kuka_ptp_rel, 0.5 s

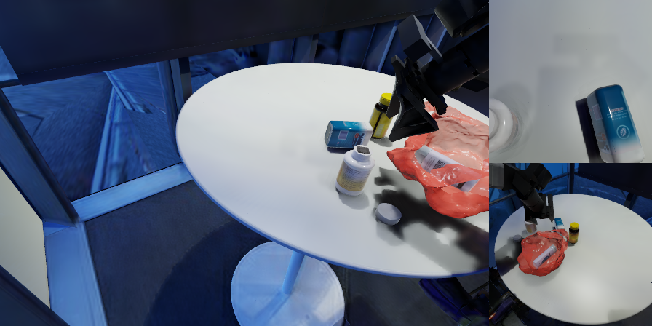R joints 1 120 96 -32 -18 -40, 507 32 109, 53 32 -79, 68 -72 16, 69. Camera 280 522 371, 65 -42 -64, -52 -86 4

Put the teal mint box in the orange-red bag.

PTP_REL {A1 -3.36, A2 5.89, A3 8.30, A4 -4.02, A5 -4.69, A6 -8.73}
GRIP(68.4)
